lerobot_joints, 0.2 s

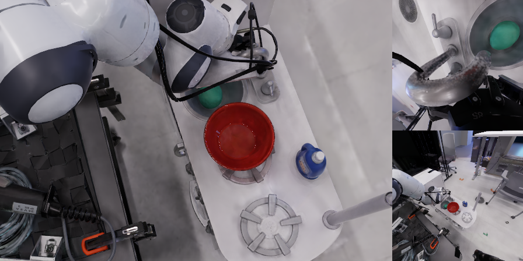R joints 22 93 -2 -69 -17 184 -43, 646 261 49, 37 12 -92, -92 16 -35, 48. Camera 440 -183 1130, 6 25 -97, 97 -24 0
{"j1.pos": 21.7, "j2.pos": 92.8, "j3.pos": -2.3, "j4.pos": -68.7, "j5.pos": -17.5, "j6.pos": 183.9, "j7.pos": -42.6, "grip.pos": 55}

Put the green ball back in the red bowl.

{"j1.pos": 23.8, "j2.pos": 83.2, "j3.pos": -4.3, "j4.pos": -81.7, "j5.pos": -16.3, "j6.pos": 186.2, "j7.pos": -37.8, "grip.pos": 55}
